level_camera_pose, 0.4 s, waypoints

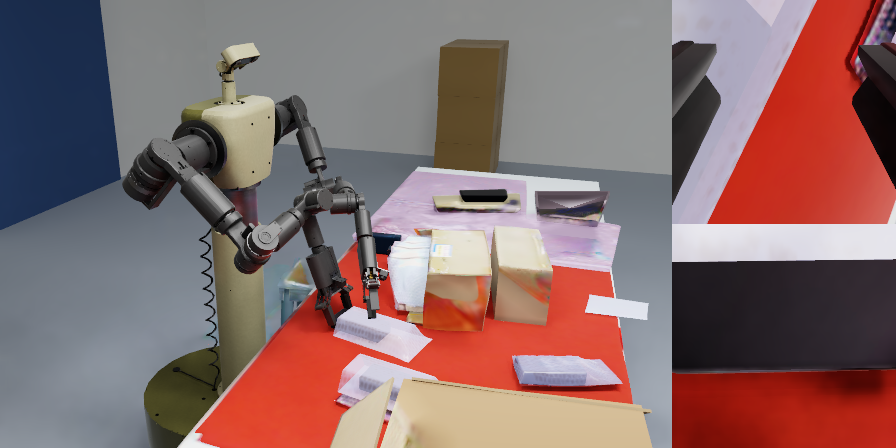R 15 874 1618, 31 93 -21, -56 0 -83, 75. L 101 816 1554, 8 66 -75, 7 -75 -66, 47. Camera 896, 0 34 94, 100 0 0
R504718654531593479444500417075 L525704638508566425507425434047

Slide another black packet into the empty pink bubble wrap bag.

R501712657546583468472480406078 L525705639508566426507425434049
